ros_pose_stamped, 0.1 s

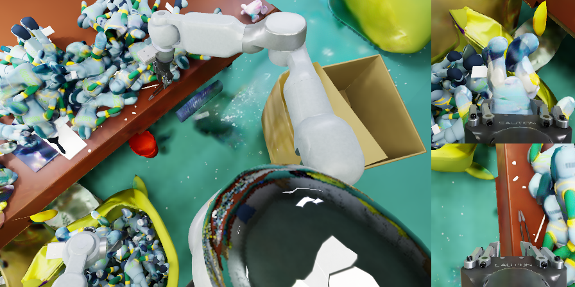R 620 -195 390, 15 19 -97, 99 -11 13, 38. L 372 428 288, 28 30 -91, 74 -67 1, 61. Camera 99 20 1233, 20 -21 -96, -71 -70 0
right_pose: {position: {x: 0.6202, y: -0.1947, z: 0.3897}, orientation: {x: -0.735, y: -0.667, z: -0.119, w: 0.018}}
right_gripper: {position: 0.0376}
left_pose: {position: {x: 0.3720, y: 0.4283, z: 0.2882}, orientation: {x: -0.893, y: -0.398, z: -0.194, w: 0.081}}
left_gripper: {position: 0.0614}

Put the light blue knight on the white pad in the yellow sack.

right_pose: {position: {x: 0.6521, y: -0.2016, z: 0.3747}, orientation: {x: -0.694, y: -0.720, z: -0.032, w: 0.003}}
right_gripper: {position: 0.0362}
left_pose: {position: {x: 0.3491, y: 0.4407, z: 0.2231}, orientation: {x: -0.890, y: -0.409, z: -0.183, w: 0.084}}
left_gripper: {position: 0.0351}
